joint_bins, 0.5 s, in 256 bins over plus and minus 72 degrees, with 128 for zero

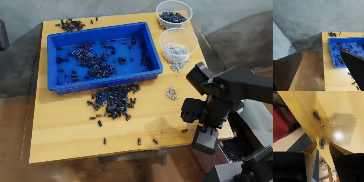R joints 23 76 36 -50 0 -35, 165 -240 17, -1 0 -100, 85 -53 -1, 26. L joints 0 69 74 -43 0 0, 351 309 296, 79 -1 -62, -1 -100 0, 85. Camera -118 15 696, 56 -9 -83, -15 -99 1

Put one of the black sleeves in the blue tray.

128 128 127 130 128 128 78 128 128 128 128 128 128 252
